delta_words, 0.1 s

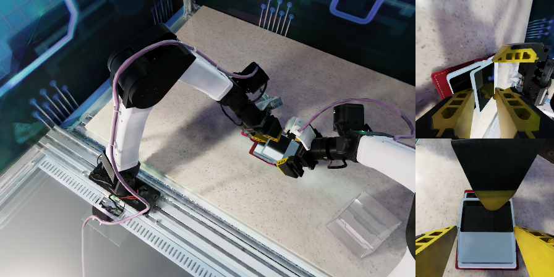R 225 677 335, -58 74 33, 52 2 85, 95. L 184 669 370, 68 62 -40, 50 -79 -37, 34. Camera 705, 0 87 49, 100 0 0

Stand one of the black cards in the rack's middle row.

R away 2 tipaway 0 open 1 L right 0 tipaway 0 open 1
